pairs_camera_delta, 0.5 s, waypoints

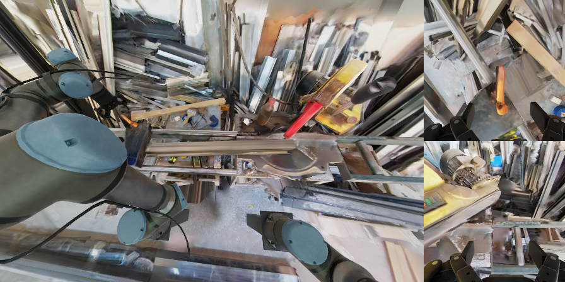R 714 -81 386, 11 -3 99, 99 2 -11, 88. L -507 -148 711, 5 46 89, 58 -74 35, 88. Camera 777, -5 -46 -89

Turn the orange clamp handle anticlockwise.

L: position x=+6 y=+16 z=+20 rotation rx=+0.3 ry=+0.2 rz=+0.5 grip=-44
